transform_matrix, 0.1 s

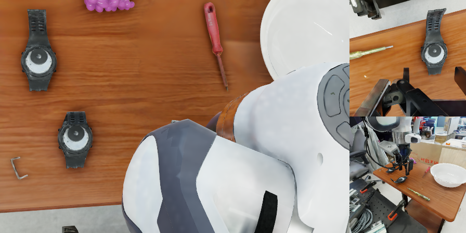R 475 -19 74, -3 2 -100, 20 98 1, 66. Camera 445 198 719, 11 -27 -96, -3 -96 27
matrix: -0.980 0.195 -0.034 0.475 0.195 0.981 0.017 -0.019 0.036 0.010 -0.999 0.074; gripper: 0.066

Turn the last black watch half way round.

matrix: -0.994 0.109 -0.005 0.475 0.109 0.994 0.008 -0.005 0.006 0.007 -1.000 0.075
